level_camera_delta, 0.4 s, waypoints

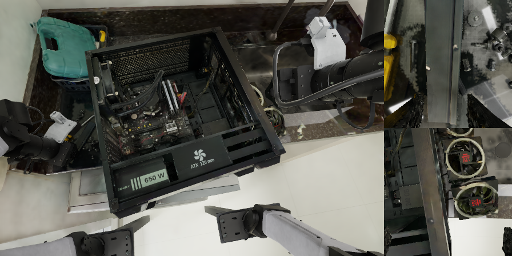R 233 314 218, -9 90 43, 99 2 15, 94. L -345 586 140, 7 99 14, 95 -2 -31, 40. Camera 613, 7 93 37, 100 -7 0

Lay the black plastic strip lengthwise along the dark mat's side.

R500500500 L498506502501501501501
